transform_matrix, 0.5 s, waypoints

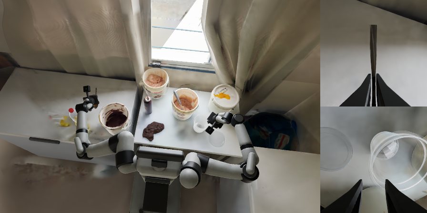R 354 -322 169, 8 13 -99, 51 85 15, 30. L 485 521 134, 74 -1 -67, 18 -96 21, 7. Camera -164 -1 1346, 46 3 -89, 11 -99 2
right matrix: -0.858 0.507 0.082 0.354 0.513 0.848 0.131 -0.322 -0.004 0.154 -0.988 0.169; gripper: 0.030
left matrix: 0.648 0.179 0.741 0.485 0.279 -0.960 -0.012 0.521 0.709 0.214 -0.672 0.134; gripper: 0.007

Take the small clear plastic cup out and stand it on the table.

right matrix: -0.863 0.499 0.083 0.354 0.505 0.854 0.125 -0.322 -0.008 0.150 -0.989 0.170
left matrix: 0.640 0.383 0.666 0.495 0.505 -0.863 0.011 0.550 0.579 0.329 -0.746 0.087; gripper: 0.000
